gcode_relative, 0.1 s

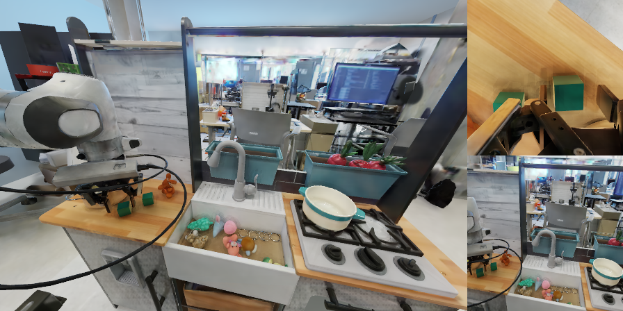R 596 69 188, -3 -1 -100, -61 79 1, 52. Camera 328 -305 528, 89 15 -43, 18 -98 5

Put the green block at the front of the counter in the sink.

G91 G1 X0.0 Y0.0 Z0.0 A0.0 B0.0 C0.0 S52.5
